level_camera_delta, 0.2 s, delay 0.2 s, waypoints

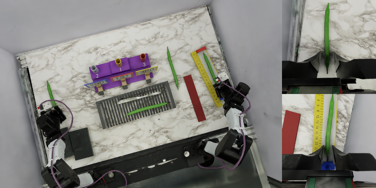R 429 1304 201, -23 65 72, 86 -21 46, 32. L -472 1323 52, -30 64 71, 92 0 39, 43. Camera 1342, 0 99 11, 100 0 0

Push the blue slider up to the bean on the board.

R500470497500500501501 L501500499499500500501
